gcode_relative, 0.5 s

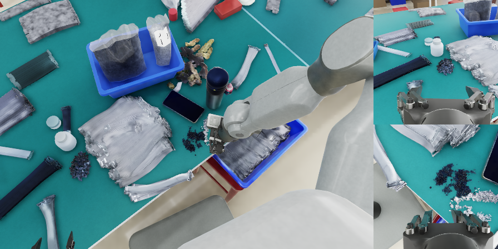R 382 -227 62, 13 14 -98, 82 -57 3, 40. L 298 336 180, 78 -21 -58, -24 -97 2, 89. Camera 116 1 1051, 36 -17 -92, -42 -91 0

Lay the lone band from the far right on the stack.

T1 G91 G1 X39.8 Y-126.1 Z-6.1 A1.7 B-1.7 C-19.1 S40.2
